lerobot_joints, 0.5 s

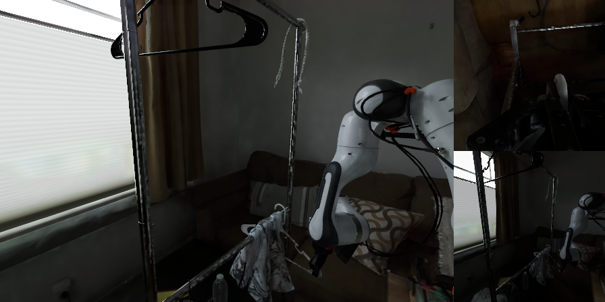R joints -35 35 8 -148 12 191 -32, 377 -201 231, 11 -3 -99, 17 99 -1, 6. Camera 210 611 861, 58 -79 -19, -81 -59 0
{"j1.pos": -34.7, "j2.pos": 35.2, "j3.pos": 8.0, "j4.pos": -148.4, "j5.pos": 12.1, "j6.pos": 190.6, "j7.pos": -31.7, "grip.pos": 7}

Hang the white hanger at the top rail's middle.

{"j1.pos": -34.8, "j2.pos": 31.6, "j3.pos": 8.2, "j4.pos": -150.6, "j5.pos": 12.5, "j6.pos": 188.0, "j7.pos": -31.1, "grip.pos": 0}
